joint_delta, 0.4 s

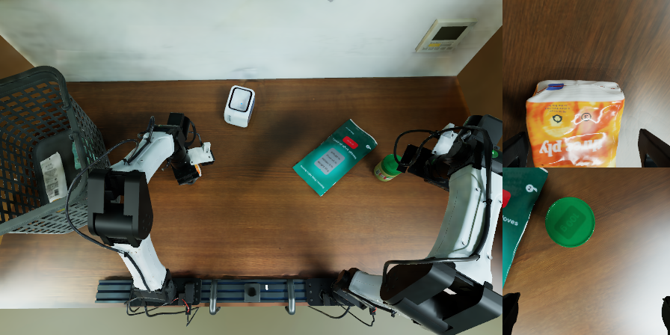R joints -34 88 83 -65 -1 -5, 296 -436 208, 31 -16 -94, -46 -89 0, 87. L joints -6 116 79 -54 -1 61, 364 219 26, -3 0 -100, -91 -41 2, 74. Camera 49 -7 860, 37 1 -93, 0 -100 -2

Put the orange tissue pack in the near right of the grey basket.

R500500500500500500501 L500504500502500500501
